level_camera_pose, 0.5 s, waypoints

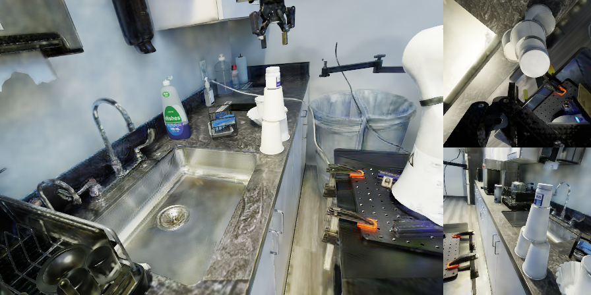R 159 78 774, 2 99 -11, 95 2 31, 70. Camera 431, -7 48 88, 99 14 0
R540520443502599489595502531070

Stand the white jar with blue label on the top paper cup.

R540519443504599489596500529070
